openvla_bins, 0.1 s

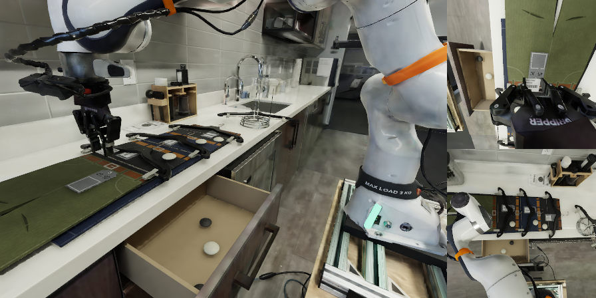R -298 1 530, -5 92 38, -89 -21 41, 42. Camera 523, 3 -93 -37

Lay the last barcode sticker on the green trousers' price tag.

125 128 127 127 129 129 93
